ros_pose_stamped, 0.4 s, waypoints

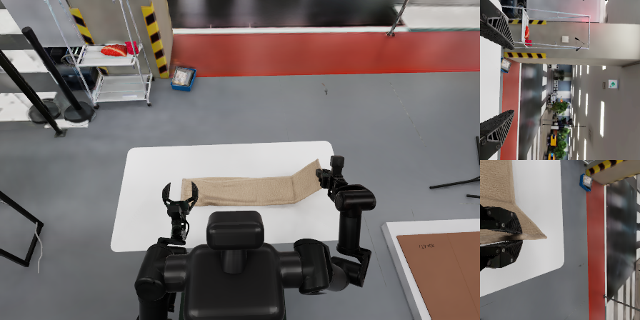R 514 -430 200, 76 -3 -65, -4 -100 0, 9. L 465 229 227, 100 3 7, 3 -100 4, 95. Camera -180 4 1374, 54 -3 -84, -3 -100 2
right_pose: {position: {x: 0.5138, y: -0.4302, z: 0.1995}, orientation: {x: 0.907, y: -0.020, z: 0.420, w: 0.007}}
right_gripper: {position: 0.0094}
left_pose: {position: {x: 0.4654, y: 0.2294, z: 0.2266}, orientation: {x: 0.681, y: 0.022, z: 0.732, w: 0.002}}
left_gripper: {position: 0.0950}

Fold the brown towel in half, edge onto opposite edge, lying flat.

right_pose: {position: {x: 0.5182, y: -0.4793, z: 0.3312}, orientation: {x: 0.899, y: -0.023, z: 0.437, w: 0.012}}
right_gripper: {position: 0.0000}
